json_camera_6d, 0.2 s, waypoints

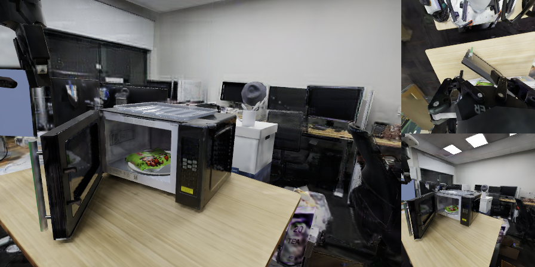R -329 -97 449, 10 97 24, -72 -10 69, 79. Camera 373, 6 -97 -24
{"arm": {"position": [-0.329, -0.097, 0.449], "rotation": [-0.691, 0.239, -0.682, -0.716, -0.097, 0.692], "gripper": 0.079}}

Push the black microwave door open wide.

{"arm": {"position": [-0.281, -0.077, 0.506], "rotation": [-0.673, 0.182, -0.717, -0.727, -0.343, 0.595], "gripper": 0.060}}
